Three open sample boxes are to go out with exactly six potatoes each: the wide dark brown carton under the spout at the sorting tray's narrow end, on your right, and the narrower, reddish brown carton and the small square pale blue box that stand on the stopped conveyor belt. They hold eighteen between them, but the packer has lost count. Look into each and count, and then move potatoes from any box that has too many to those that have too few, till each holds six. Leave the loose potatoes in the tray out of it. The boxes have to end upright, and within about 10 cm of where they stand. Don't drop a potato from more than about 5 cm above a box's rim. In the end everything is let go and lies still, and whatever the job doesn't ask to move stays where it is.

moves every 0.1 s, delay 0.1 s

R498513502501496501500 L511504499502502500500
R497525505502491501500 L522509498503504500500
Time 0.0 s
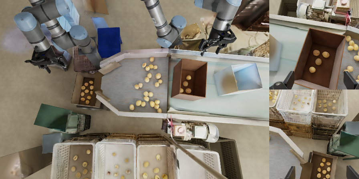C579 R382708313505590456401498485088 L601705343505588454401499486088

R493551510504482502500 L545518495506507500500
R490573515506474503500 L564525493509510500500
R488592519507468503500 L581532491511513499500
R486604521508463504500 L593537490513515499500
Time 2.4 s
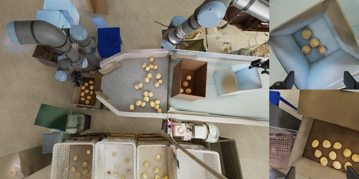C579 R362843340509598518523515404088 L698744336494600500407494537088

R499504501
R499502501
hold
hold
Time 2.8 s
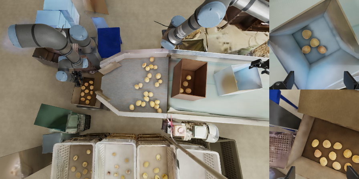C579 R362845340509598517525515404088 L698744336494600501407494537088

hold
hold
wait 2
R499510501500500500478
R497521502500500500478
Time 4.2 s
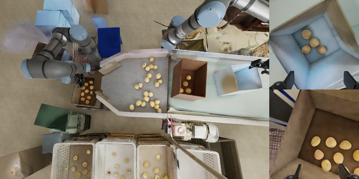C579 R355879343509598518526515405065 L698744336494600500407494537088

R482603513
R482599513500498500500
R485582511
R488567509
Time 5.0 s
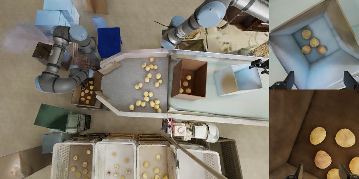C579 R349913348508598519528516405065 L698744336494600500407494537088

R500504500
R500502500
hold
hold
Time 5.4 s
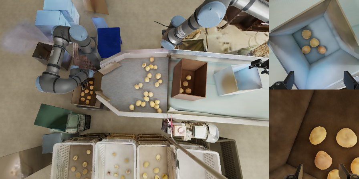C579 R349914348508598518528515405065 L698744336494600500407494537088

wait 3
R501508500 L488500500499502501500
R501516500 L475500501497504503500
R502523500 L450499501495509507500
R502527500 L428498501492512510500
R502529500 L409498502490516513500
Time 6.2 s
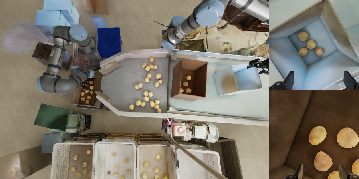C579 R349918348508598518528515405065 L690744336490599498409492541088

R501529500 L396498503489518515500
R501527500 L388498503488519516500
R501525500 L384497503488519517500
R501518500500500500460 L382497503488519517494
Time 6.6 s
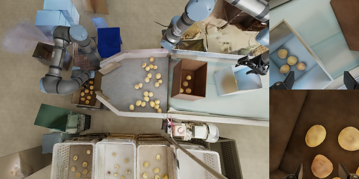C579 R349925348508598518528515405065 L666743336477597491418486555088

R501512500500500500460 L382497503488519517494
R500507500500500500460 L382497504488520517493
R500504500 L381497504488520518490
R500502500500500500460 L381497504488520518500
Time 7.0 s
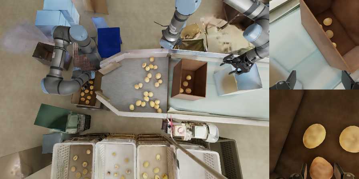C579 R349928348508598518528515405041 L637743336462592486430482569082

R500501500500500500460 L381497504487520518500
R500489500500500500460 L381497504487520518500
R500477500500500500460 L382497505487520517500
R502453500 L382497505488519517500
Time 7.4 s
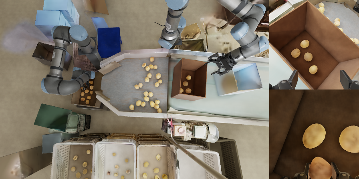C579 R349927348508598518528515405040 L609742336447583485446481582077

R504431498 L382498505488519517500
R509413496 L382499505488519517500
R513401494 L382500505488520518500
R517394493 L382503506488520518500
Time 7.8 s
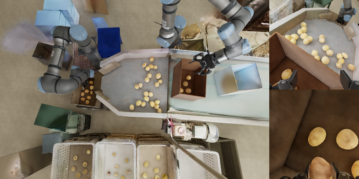C579 R350911347508598518528515405040 L581742336433573486462483591077

R520390493 L382505506488520518500
R521389494 L383508506488520518500
R522388494 L383511506487520517500
R522388494 L387513507488519517500
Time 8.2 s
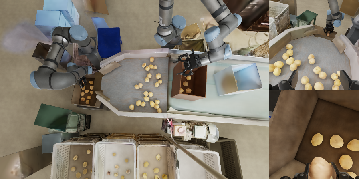C579 R355885345508598518528515405040 L553743336422561491480489597077

R522388495 L391514506488518516500
R522392495 L408513506490515514500
R521396496 L424511505492513511500
R518413498 L449508504495509508500
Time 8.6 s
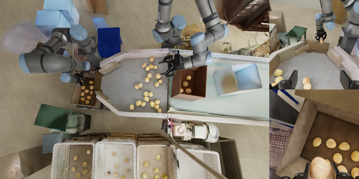C579 R360858343508598518528515405040 L528746336414551497495497600077

R515429499 L468505503497505505500
R510452500 L483503502499503503500
R507470501 L492502501
R504483501 L496501501
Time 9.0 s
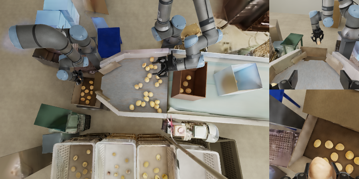C579 R363843343508598518528515405040 L521747337412547500500500600077

R503491501 L498501501
R502496501
R502498501
R501499501
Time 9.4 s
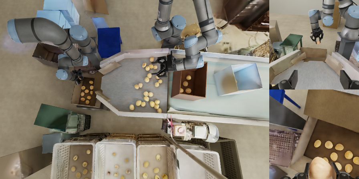C579 R363841343508598518528515405040 L520747337412547500500500600077

hold
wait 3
R511494499498497498490
R523487498496495496490
R546474497492490491490
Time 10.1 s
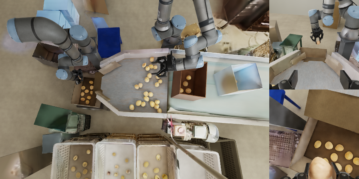C579 R365840343509598518529514405040 L520747337412547501500500600077

R565462495489487488490
R582452494486483485490
R593446494484481483490
R600442494483480481490
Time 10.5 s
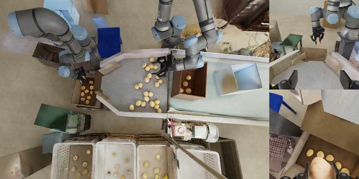C579 R380831342517598510541502409040 L520747337412547501500500600077

R604440494482479481490
R605439495482479480490
R606439495481479480490
R606438495481479480490
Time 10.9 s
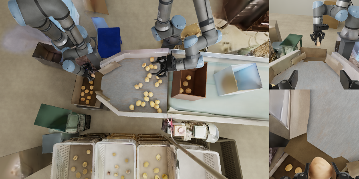C579 R405817340532595500554482418040 L520747337412547501500500600077

R606438495481478480490
R607437496482478480490
R607437496482478480490
R608436495482478480490
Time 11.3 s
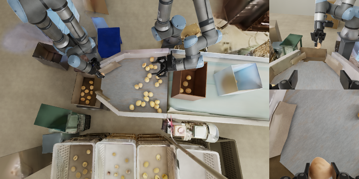C579 R430802340548587493563460433040 L520747337412547501500500600077

R608436495481479480490
R607436495481479480490
R607436495481479480490
R607437495481479481490
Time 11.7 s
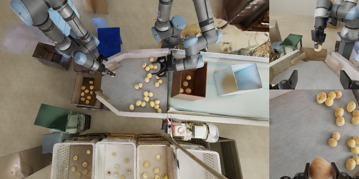C579 R456787339564577491565441452040 L520747337412547501500500600077

R607437494481479481490
R607437495481479481490
R607437495481478480490
R604439495482479481490
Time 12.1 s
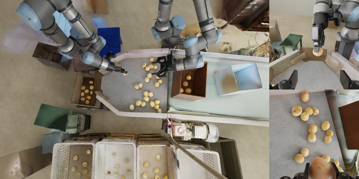C579 R481772338576564492560425474040 L520747337412547500500500600077

R601441496482480481490
R585450496485483484490
R571459497488486487490
R548472498492490491490
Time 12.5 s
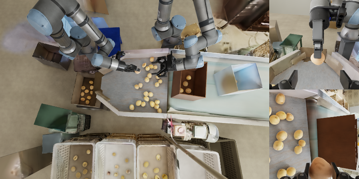C579 R504758337586551497551414494040 L520747337412547500500500600077

R530483499495494495490
R516491499497497497490
R508496500
R505498500
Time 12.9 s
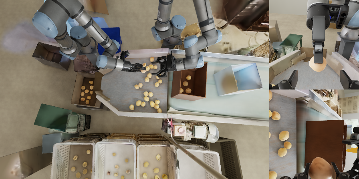C579 R511754337588547500547412499040 L520747337412547500500500600077

R503499500
hold
hold
hold
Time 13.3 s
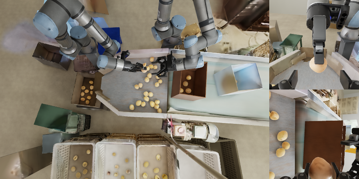C579 R512754337589546500546411500040 L520747337412547500500500600077

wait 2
L491505500
L482510501
L472516501
L465521503
L464522503
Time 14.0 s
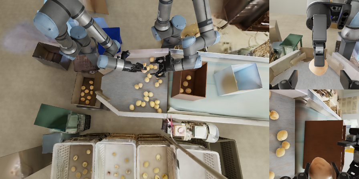C579 R512754337589546500546411500040 L516750337412547500500500600077

L465521503
L474516503500500500460
L482510502500500500460
L490506502500500500460
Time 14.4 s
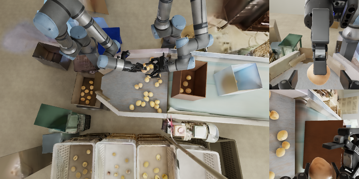C579 R512754337588547500547412500040 L508754337412547500500500600077

L495503501
L497502501500500500460
L499501501500500500460
L499501501500500500460
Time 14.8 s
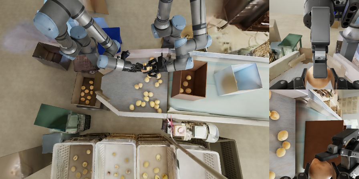C579 R511755337588547500547412500040 L507755337412547500500500600044

L499501501500500500460
L499500501500500500460
hold
hold
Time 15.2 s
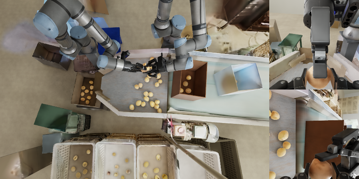C579 R511755337588547500547412500040 L507755337412547500500500600044

hold
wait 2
R501498500500500500526
R501498500500500500526
R501499500500500500526
